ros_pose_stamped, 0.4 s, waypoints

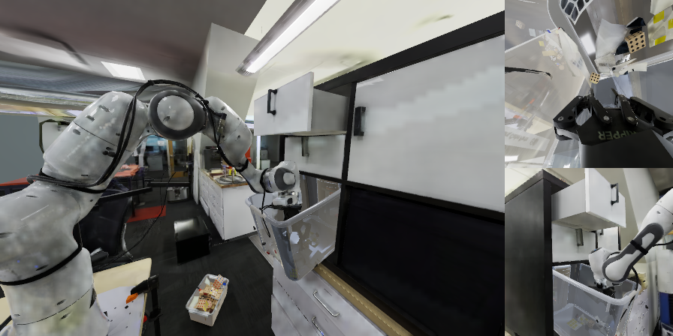R 651 -72 119, -10 -30 -95, 86 -51 6, 43. Camera 228 -465 523, 49 86 -15, 87 -49 1
pose: {position: {x: 0.6509, y: -0.0720, z: 0.1191}, orientation: {x: 0.859, y: 0.486, z: -0.120, w: 0.104}}
gripper: {position: 0.0435}

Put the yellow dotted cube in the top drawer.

pose: {position: {x: 0.6601, y: -0.0679, z: 0.0871}, orientation: {x: 0.894, y: 0.414, z: -0.141, w: 0.092}}
gripper: {position: 0.0439}
